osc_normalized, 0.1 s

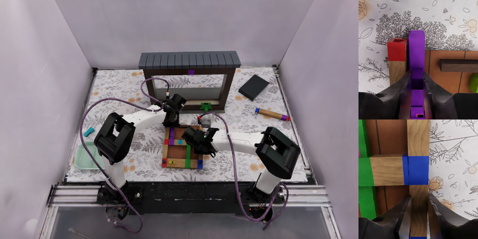R 209 -60 27, 48 -2 -88, -7 -100 -1, 20. L 337 79 42, 47 -2 -88, -4 -100 1, 14. Camera -179 23 949, 51 2 -86, 0 -100 -2

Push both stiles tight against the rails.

[0.000, 0.000, 0.000, 0.000, 0.000, 0.000, 1.00, -0.013, 0.000, 0.000, 0.000, 0.000, 0.000, 1.00]
